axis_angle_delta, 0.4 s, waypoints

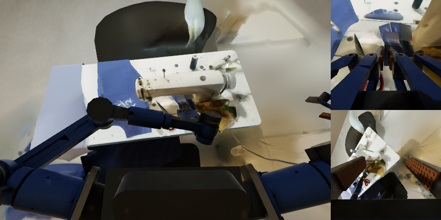R 237 -519 348, 53 9 -85, -55 -73 -41, 75. L 357 -78 68, 66 14 -74, 21 -98 0, 8. Camera 19 18 888, 37 -1 -93, -2 -100 0

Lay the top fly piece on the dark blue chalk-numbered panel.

right position: 0.0 0.0 0.0
left position: -1.9 4.4 8.2; rotation: -0.20 0.98 -0.04 10.7; gripper: 0.0
